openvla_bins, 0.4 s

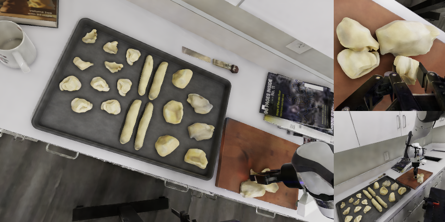R 319 235 772, -50 28 82, -85 6 -53, 31. Camera 724, 32 -20 -93

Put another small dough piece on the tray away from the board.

143 120 104 128 128 128 0
